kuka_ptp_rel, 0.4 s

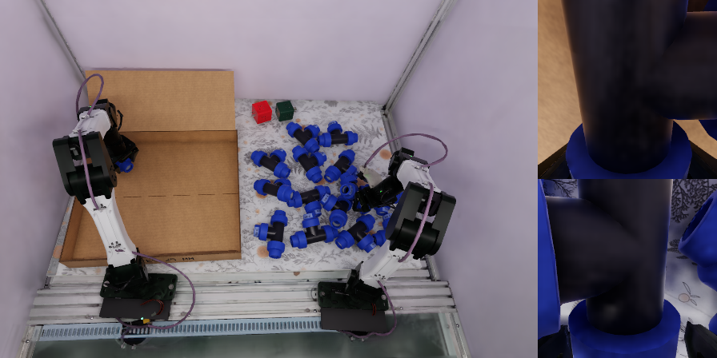R joints -18 98 63 -58 -13 -43, 276 -359 61, 1 23 -97, 40 -89 -21, 69. L joints 18 124 95 -61 -1 -37, 383 438 38, -2 2 -100, 83 -56 -3, 55. Camera -182 3 989, 50 -5 -87, 3 -100 7

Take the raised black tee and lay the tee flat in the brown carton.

R: PTP_REL {A1 0.08, A2 -0.15, A3 -0.21, A4 0.13, A5 -0.01, A6 0.08}
R: GRIP(68.0)
L: PTP_REL {A1 0.05, A2 -0.03, A3 -0.25, A4 0.20, A5 0.00, A6 0.03}
L: GRIP(39.9)
